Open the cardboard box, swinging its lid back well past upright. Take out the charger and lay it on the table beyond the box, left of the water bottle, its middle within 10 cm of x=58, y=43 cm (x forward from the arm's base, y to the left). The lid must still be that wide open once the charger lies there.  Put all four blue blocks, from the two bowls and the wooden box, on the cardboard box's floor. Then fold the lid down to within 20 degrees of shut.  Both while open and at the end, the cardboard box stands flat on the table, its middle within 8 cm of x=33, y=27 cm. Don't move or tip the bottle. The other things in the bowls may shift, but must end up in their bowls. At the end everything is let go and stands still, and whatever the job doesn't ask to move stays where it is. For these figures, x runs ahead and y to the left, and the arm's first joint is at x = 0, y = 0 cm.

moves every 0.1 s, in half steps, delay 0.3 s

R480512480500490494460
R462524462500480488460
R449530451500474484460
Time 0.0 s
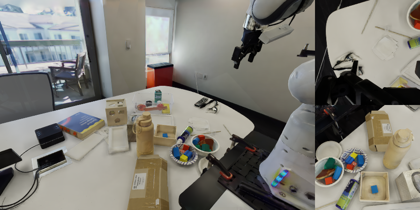C527 R600540429514595529413525458087e622453296

R443530441502468480460
R443530437504466478460
R447526437504468480460
R447526435506468480460
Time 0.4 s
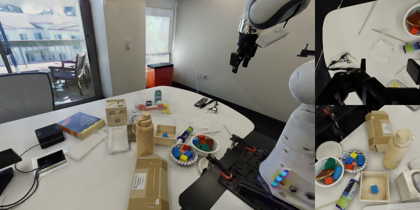C527 R594544424516595528418529451062e623454296

R449526435506468480461
R453524438506470480469
R453526436504470478479e544522492
R451526436504470478488e544514502
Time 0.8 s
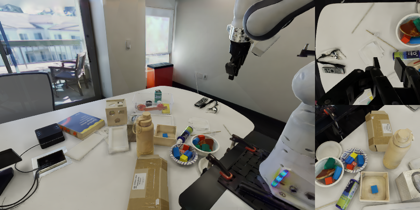C527 R584550416520593531430536438026e625456293

R453524440504472478500
R451526440504472478500
R451526440504472478500
R455526444504474478500
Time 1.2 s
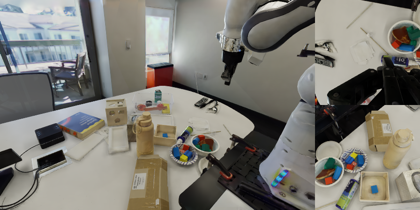C527 R575555407523591535445542427000e629457293

R451530442504472478500
R447534441502472476500
R447532443500474478500e485468556
R445534441500474478500e473462562
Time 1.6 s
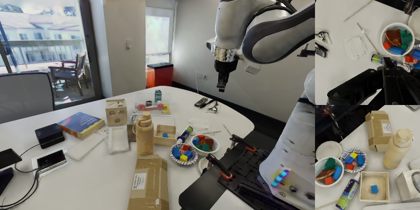C527 R567559398525588541462548421000e632457296

R441534439500472476500
R441530445500474476500
R437528447502472476500
R435530447502472476500
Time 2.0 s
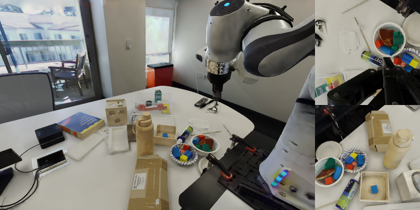C527 R559565389527585545479551416000e631454302

R437528449502474476500
R433532447502472476500
R431532445502472476500
R433532449502474478500
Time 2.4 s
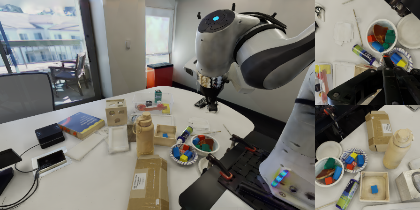C527 R551570380528582549497552415000e624449308

R431532445502474476500
R431534445502472476500
R433532447502474476500
R431534445502474476500
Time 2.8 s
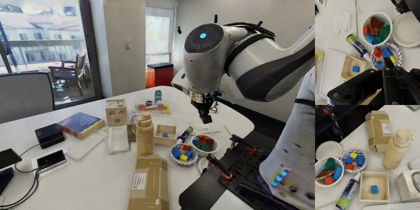C527 R542576371528580554516552416000e613445315

R429536443502472476500
R431534445502474478500
R429536443502474478500
R427536441504472478500
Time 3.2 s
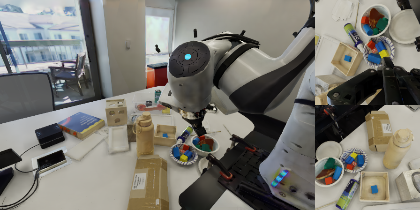C527 R533581363527577558534549420000e599444322

R429536445504474478500
R429538443504472478500
R427540441504472478500
R429538445504474480500
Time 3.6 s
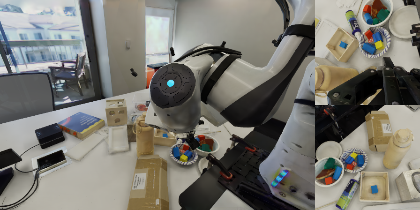C527 R524586354525574562551545426000e585446330

R427538443504472480500
R425538441502472478500
R429536445502472478500
R429540443504470478500
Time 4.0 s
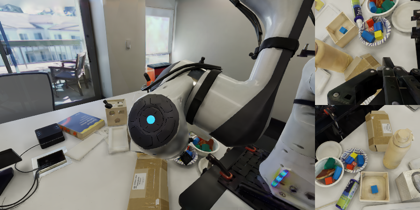C527 R516591346523571566565539435000e570451336

R429542443504468476500
R435542449504470478500
R439548447504470476500
R441552447504468476500
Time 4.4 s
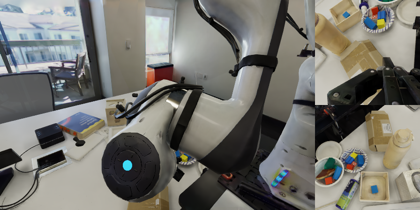C527 R507597336519570569578532446000e557459338

R445550449506470478500
R453556446506470478500
R461560444506468478500
R465560446506470480500
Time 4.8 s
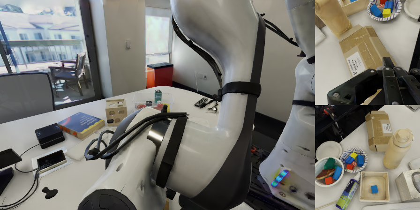C527 R500604327515568571588524459000e546468337

R475564446506470480500
R481566446506472480500
R485564450506474482500
R486546466506480488500
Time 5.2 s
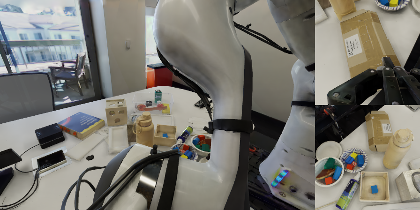C527 R497613318511567573595515472000e538477332

R484538474506482490500
R484530480506484490500
R482526482506484492500
R484522482506486494500
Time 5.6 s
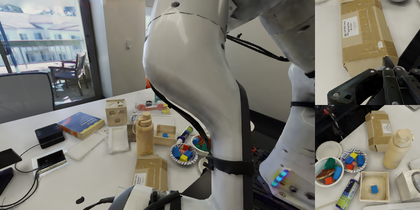C527 R498622310508566574598507484000e533486327

R484518484506488494500
R484514488506490496500
R484512490506490496500
R484512492506490496500
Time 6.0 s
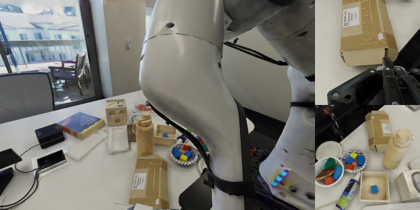C527 R498627307506566575599503489000e531490325

R484510492506490496500
R484508494506490496500
R484504498506492498500
R484500502506494500500
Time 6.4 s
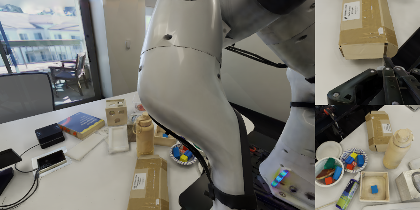C527 R498630304505566575600501493000e530493323

R484496504506496500500
R482494504506496500500
R482494504506496500500
R484494504504496500500
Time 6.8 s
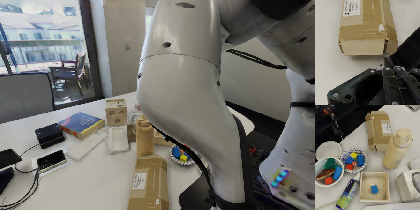C527 R498631303505566575600499494000e529494322

R488496502
R492498500
R496498500
hold
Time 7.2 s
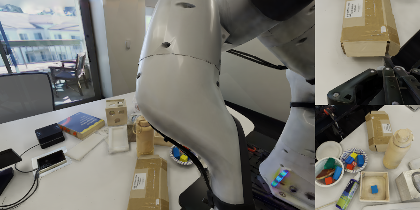C527 R497631304504565576600499495000e529494322

hold
hold
hold
R500530508
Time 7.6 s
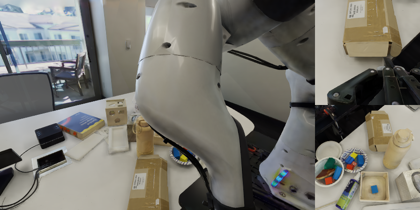C527 R496630304503564576600500496000e529495321

R498560512
R498578516
R498598514498500500500
R496606512
R496596506
R496580514494502504500
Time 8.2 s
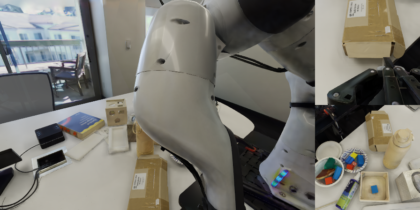C527 R496636307503563578600499497000e528499320

R496568522494502506500
R498544532494504506500
R500528540494504504500
R500514536492504504500
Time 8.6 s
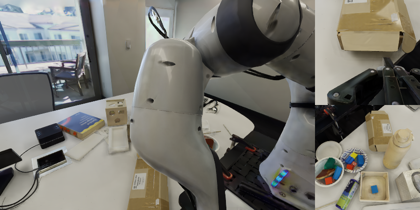C527 R496649311503562578600498499000e526507320

R504508530490504504500
R508494520490504504500
R512480512490502502500
R512456508492502502500
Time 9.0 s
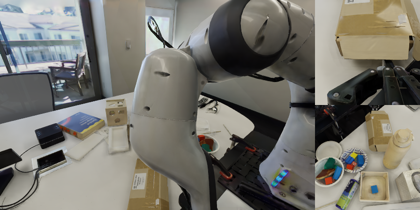C527 R494652317502561579600499498000e525510321

R510434506492500504500
R504418506492502502500
R502408504492502502500
R494408502492502500500
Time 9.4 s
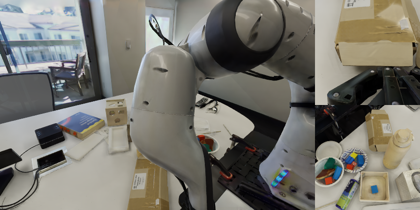C527 R494651320503561579600499498000e525508323

R492408502492504498500
R482414502494504498500
R474418500494504498500
R460428500496504498500
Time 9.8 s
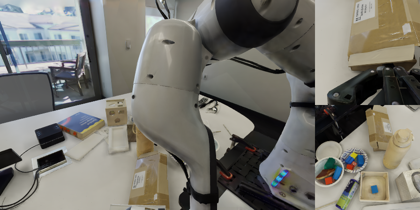C527 R490641320500562578600501499000e527500325

R448436499496506496500
R436450499498506496500
R426466499498506496500
R424486499496506496500
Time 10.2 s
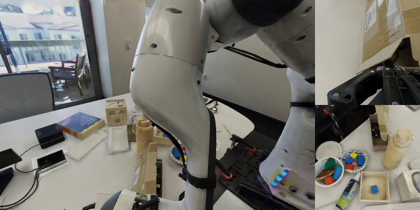C527 R483632320499563577600501500000e529494326

R422508499496506496500
R426534499498506496500
R428550499498506496500
R434568497498506496500
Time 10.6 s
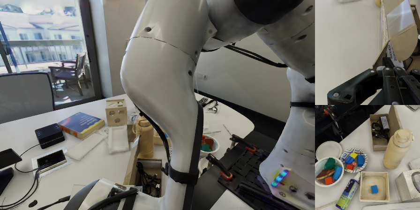C527 R471626320499564577600502500000e529494326

R436578495498506496500
R488540494494520502500
R540500492490532508500
R578468493488544514500
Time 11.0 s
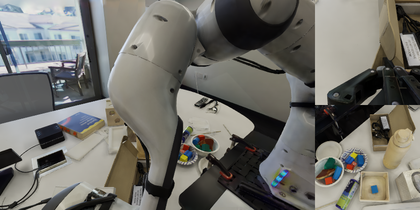C527 R460631321500564577600501499000e526502324

R596446495484550518500
R598442507482552518540
R596446517482552520540
R586458525480552520540
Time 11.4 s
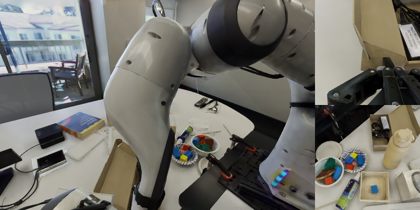C527 R462634320507566575599504487000e525506324

R580472525480552522540
R574482525478552522540
R570486523480552522540
R568488521480552522540
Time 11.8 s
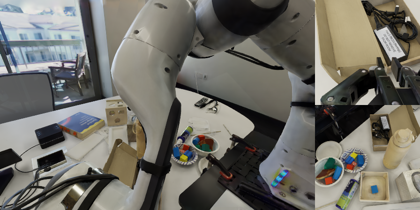C527 R472628323518571568592511463024e528497331

R564488521480552522540
R562488519480552524534
R560488519480552524525
R558488519480552522517
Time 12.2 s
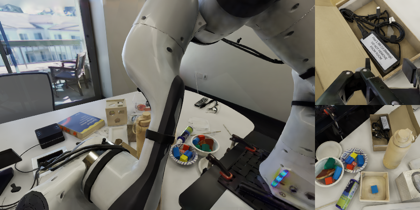C527 R478628328526578557580516442058e531490339

R556490519480554522508
R554492517480554522500
R552494517482554522500
R550498517482554522500
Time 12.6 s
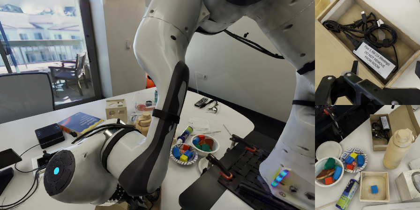C527 R484629333529585544563518424087e535485347

R546500518482554522500
R542502518482554522500
R540504520484556522500
R538506520484556522500
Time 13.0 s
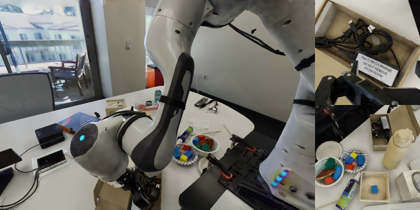C527 R489631337530591530542516410087e539481354

R536506518484556522500
R532506516484552520500
R530502512486548518500
R526498510488542516500
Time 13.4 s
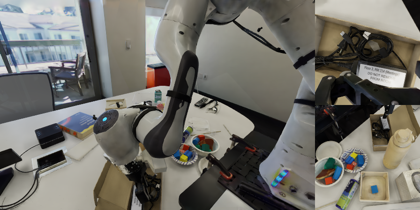C527 R492635341526595516518512402087e542480361

R520492502492532512500
R518490500492528510500
R516488500494528510500
R516490502492530512500
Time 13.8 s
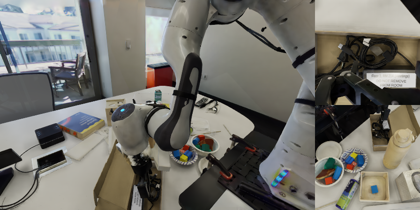C527 R495638345521598506498506400087e545480366

R518492506492530512500
R518490504492526510500
R516488500494520508500
R514484496496516506500
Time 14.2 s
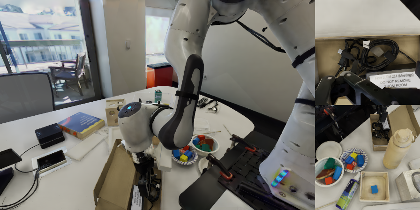C527 R495639346518598502488504401087e546480367

R512482492498512504500
R510482492498512504500
R510482494498510504500
R510482496498508502500
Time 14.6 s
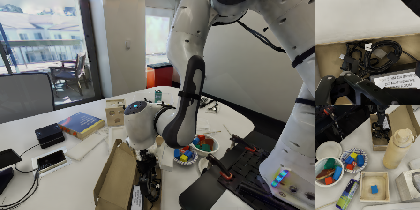C527 R496640347515599499483501402087e547480369

R508486500
R506490502
R502496500
hold
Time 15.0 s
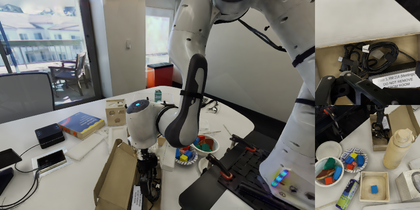C527 R497639346514599497479500402087e547479368

R498502496
R496504496
R496504496
R496504496
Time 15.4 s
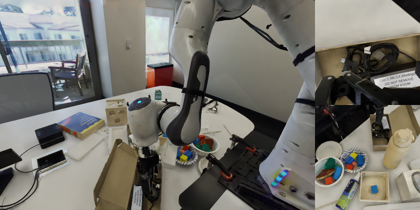C527 R498638346514599497478501402087e548477368

R496504498
R498504498
R498504500
R498504500
R492532506500498500500
R484562512500496500500
R480584516500492500500
R484594514500492500500
R488594508500492502500
R494578506502492502500
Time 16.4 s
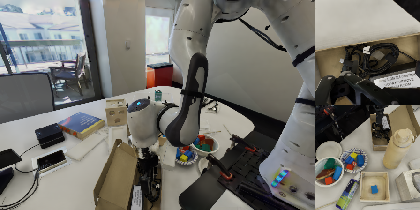C527 R497640347514599497477500403087e547480369

R498562506502494502500
R498544506504494502500
R496532506504496504500
R494520508504496504500
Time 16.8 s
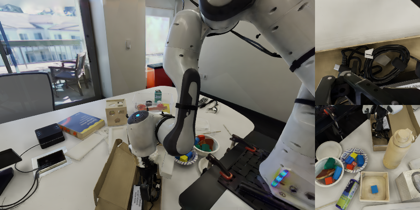C527 R497651347515599495479499402087e542488370

R496514508506496504500
R496510508506496502500
R496510508506496502500
R496508506504498502500
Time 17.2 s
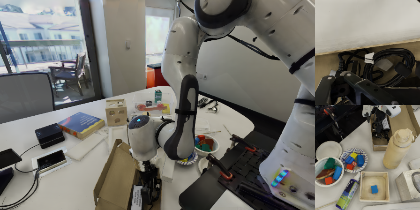C527 R498655347515599495480498402087e540492370

R496508508
R498508506504498502460
R498508504502498502460
R498506500502500502460
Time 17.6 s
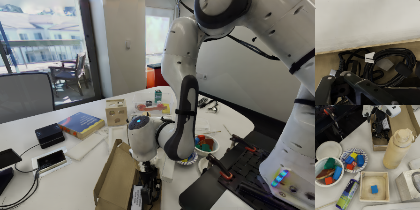C527 R497655347515599496480499402087e540492369

R500504502500500500460
R500504502500500500460
R500504502500500500460
hold
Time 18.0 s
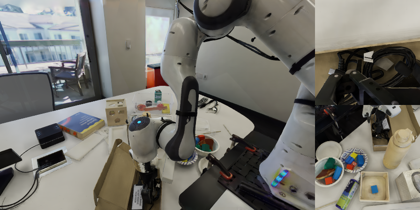C527 R497656348514599497481500402076e539492369

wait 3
R502492502
R506480502
R508464502
R512446500
R514420500
R518398500
R518374500
R522360502
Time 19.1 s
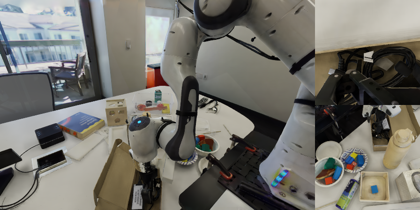C527 R497655348514599498481500402076e540491369

R526384506
R530414506502496494490
R534444506502496494490
R532464502500498492490
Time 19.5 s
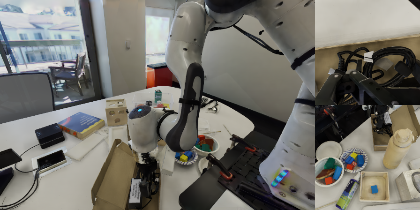C527 R495643347511599496480499402076e545483369

R528472500500498492490
R524472502500498494490
R518474504
R512478504
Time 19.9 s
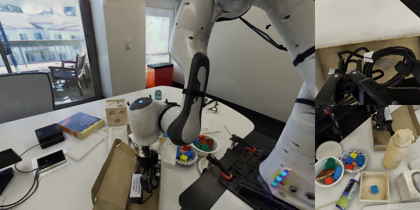C527 R497638347512599497480500402076e548477368

R506484504
R502492502
hold
R498504498
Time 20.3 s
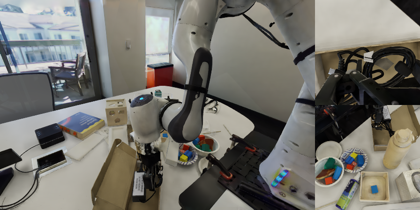C527 R499635347514599497481500402076e550475368

R496506498
R496506498
R496506498
R496506498
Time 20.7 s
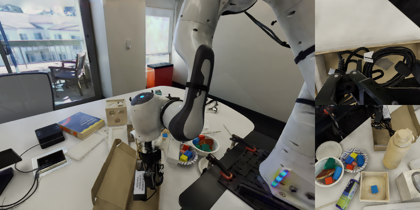C527 R500634348514599498481500402076e552473367

R496506498
R496506498
R496506498
R476472500
R456434502498500498490
R438402505
R430378513502498496490
R420378521
R414386523504498496490
R408418525
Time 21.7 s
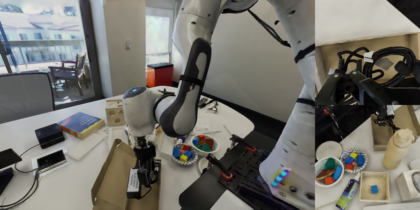C527 R494627346515599495480498402076e553472368

R406448525502498496490
R412472523
R408492519498500494490
R402504515498500494490
